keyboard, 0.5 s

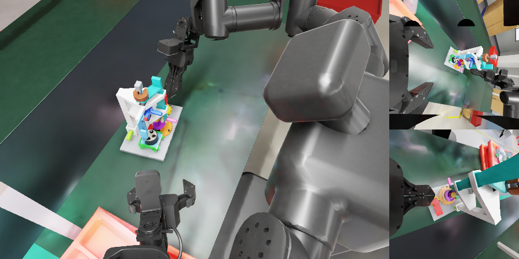R -86 774 628, -24 88 -41, -83 3 56, 0. L -86 696 255, -8 71 70, 99 0 12, 108. Camera 886, 0 85 52, 100 0 0

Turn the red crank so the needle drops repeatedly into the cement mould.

R> a9 f2 w18
